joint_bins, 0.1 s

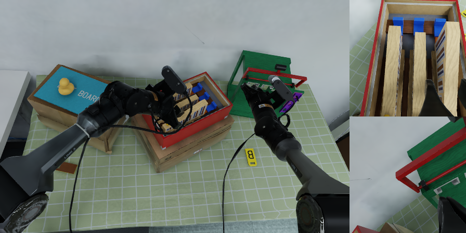R joints 3 94 -56 33 -13 7, 486 -312 239, 91 -9 -41, -32 -78 -54, 0. L joints -38 105 -97 -16 45 26, 375 -52 269, 37 -56 -74, -83 -55 -1, 31. Camera 5 2 849, 51 -7 -86, 1 -100 9

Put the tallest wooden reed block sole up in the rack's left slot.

129 126 123 122 141 121 0 128 127 129 128 127 129 76
